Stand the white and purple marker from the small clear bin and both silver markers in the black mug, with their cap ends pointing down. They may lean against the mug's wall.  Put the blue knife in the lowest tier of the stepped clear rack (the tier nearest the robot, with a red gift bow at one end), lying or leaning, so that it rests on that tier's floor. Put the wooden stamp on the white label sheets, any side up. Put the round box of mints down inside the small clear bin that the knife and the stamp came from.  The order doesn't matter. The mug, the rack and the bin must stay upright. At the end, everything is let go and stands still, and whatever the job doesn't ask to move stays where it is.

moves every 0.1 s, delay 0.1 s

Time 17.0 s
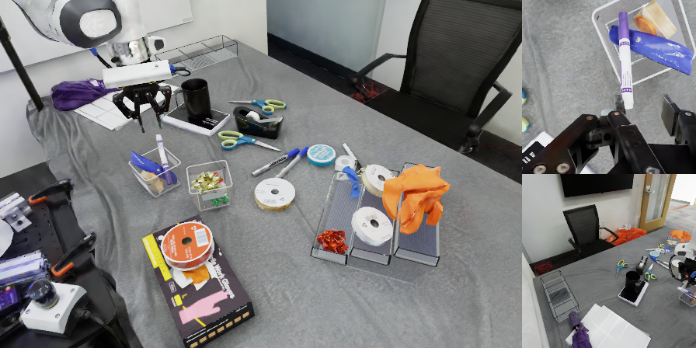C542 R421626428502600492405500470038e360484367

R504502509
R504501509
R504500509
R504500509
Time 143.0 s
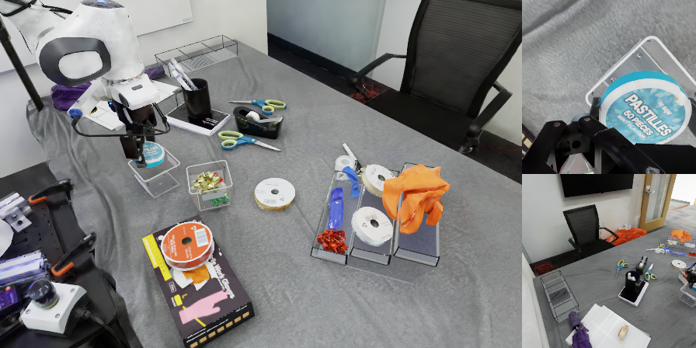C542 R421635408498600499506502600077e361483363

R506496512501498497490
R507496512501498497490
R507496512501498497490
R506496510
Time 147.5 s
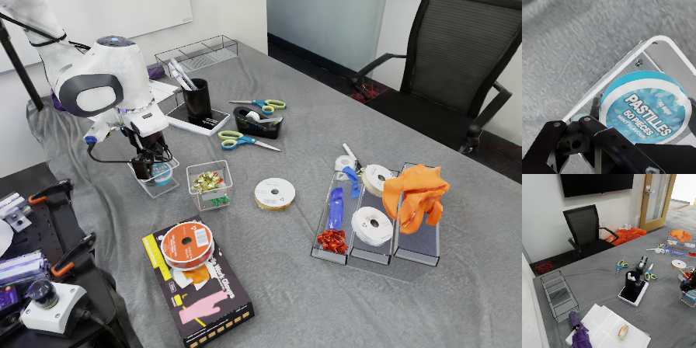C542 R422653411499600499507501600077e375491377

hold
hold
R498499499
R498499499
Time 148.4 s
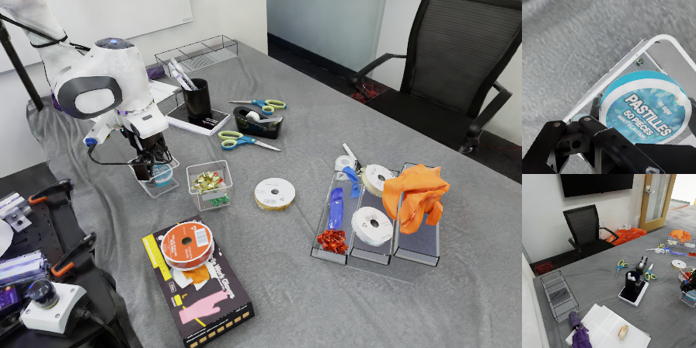C542 R422653411500600500507500600077e376492377

R499498500500500500508
R499498500500500500508
hold
hold
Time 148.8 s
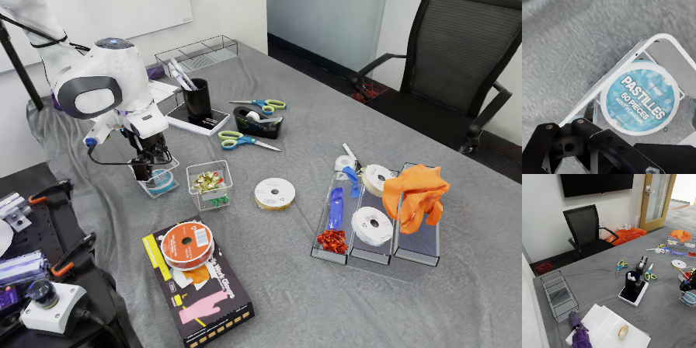C542 R422653411500600500507500600085e375492377

hold
hold
hold
hold
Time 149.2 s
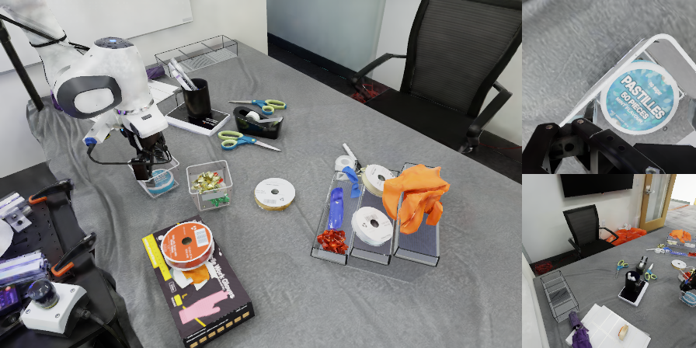C542 R422653411500600500507500600085e375491377

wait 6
R500488500
R500475500
R500462499
R500453498
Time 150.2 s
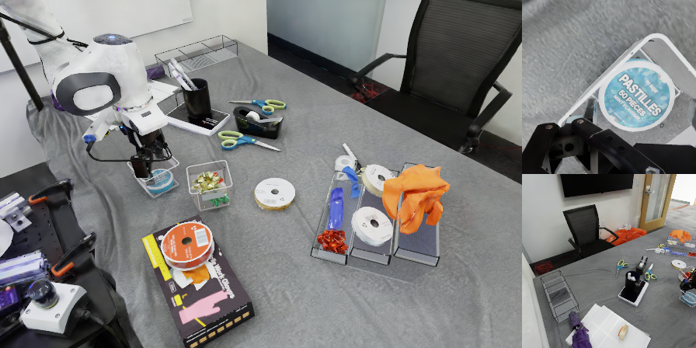C542 R422650412500600501507499600085e373490375

R499449496
R499448494
R498448493
R498449493
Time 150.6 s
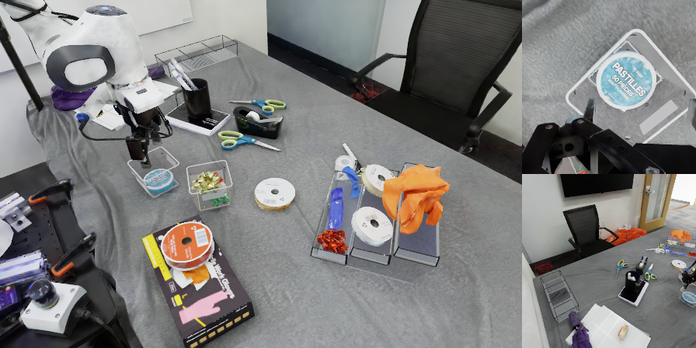C542 R423637413499600501506499600085e363484366

R499450493
R500451493
R501453492
R502454492497501499500
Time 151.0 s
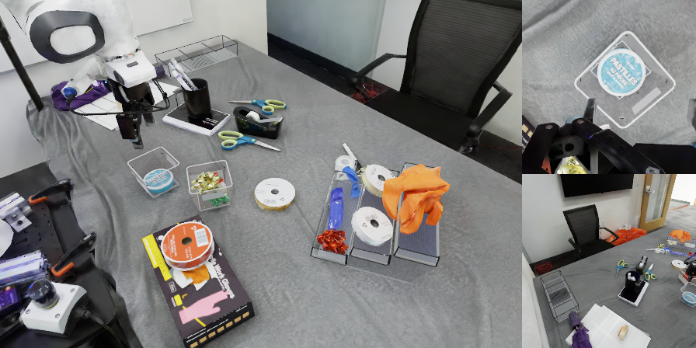C542 R422623413499600502506498600085e352481356

R504467492497501499500
R506479493497502499500
R507491493497502499500
R507498493497502499500
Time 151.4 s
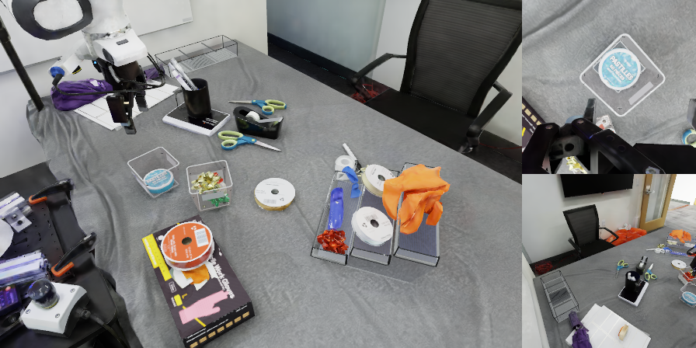C542 R420613413499600503505497600085e345480350

R507500493496502500500
R507500493496502500500
R507500495497502500500
R507500498
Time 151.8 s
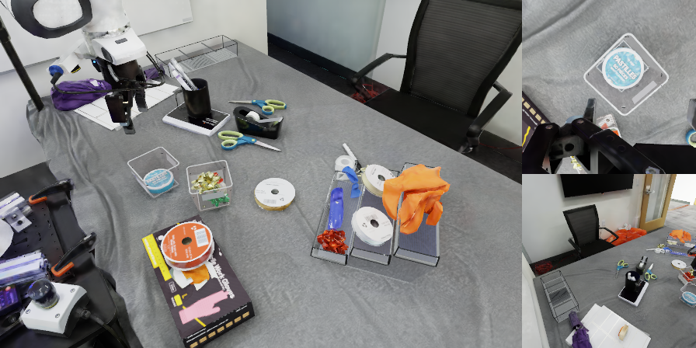C542 R421613411499600501506499600085e345480349

R506500499
R504501500
R503502500
R501502500
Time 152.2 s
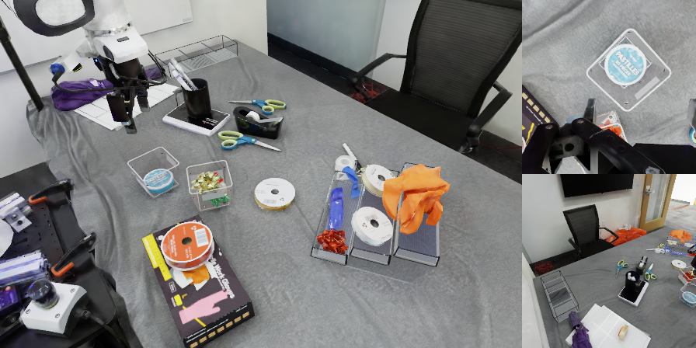C542 R422612411500600500507500600085e345480349

hold
hold
hold
hold
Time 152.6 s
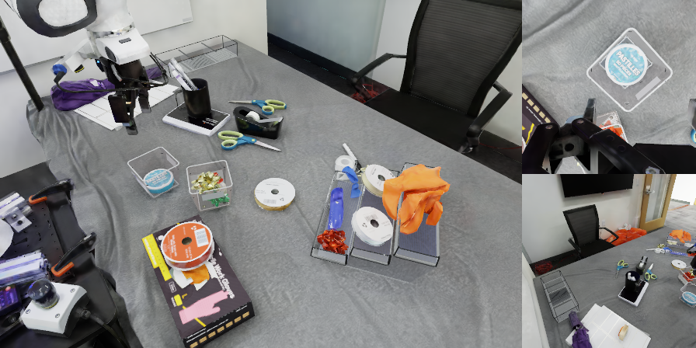C542 R422613411499600500507501600085e346480350

hold
hold
hold
hold
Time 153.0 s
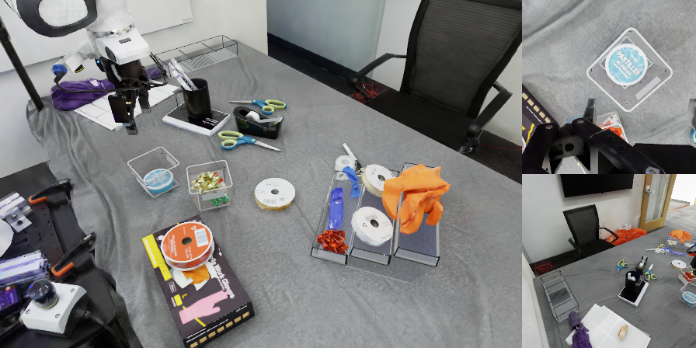C542 R422613411499600500507501600085e346480350

hold
hold
hold
hold
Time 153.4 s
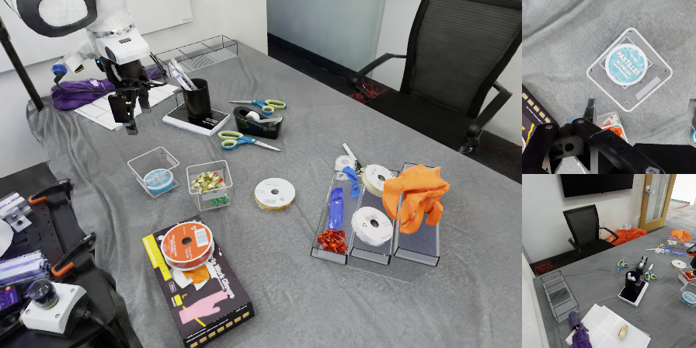C542 R422613411499600500507501600085e346480350

hold
hold
hold
hold
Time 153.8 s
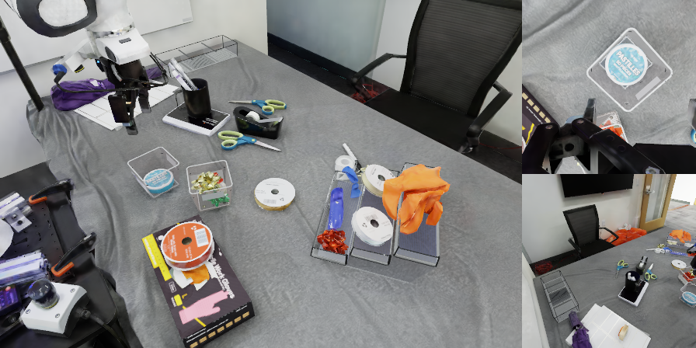C542 R422613411499600500507501600085e346480350

done
